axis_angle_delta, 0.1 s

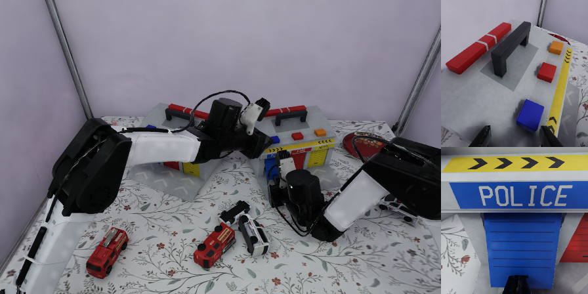R 433 -103 34, 92 24 -30, 26 -96 2, 0. L 479 -61 147, 58 -71 -40, -77 -64 2, 43. Camera -173 39 657, 77 2 -64, 2 -100 -1

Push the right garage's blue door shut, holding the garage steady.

right position: -0.8 -0.3 0.6; rotation: 0.58 0.81 -0.11 0.9
left position: 2.6 0.0 6.1; rotation: -0.54 -0.39 -0.75 18.1; gripper: 4.9
